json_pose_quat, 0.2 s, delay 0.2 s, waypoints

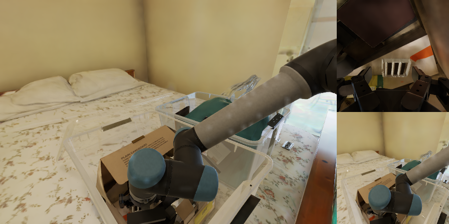R 518 591 61, 38 -14 -91, 48 88 7, 71. Camera 187 765 561, 68 -60 -42, -67 -74 -1
{"arm": {"position": [0.518, 0.591, 0.061], "rotation": [0.207, 0.247, 0.947, -0.019], "gripper": 0.071}}

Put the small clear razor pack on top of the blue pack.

{"arm": {"position": [0.521, 0.591, 0.055], "rotation": [0.206, 0.251, 0.945, -0.021], "gripper": 0.029}}
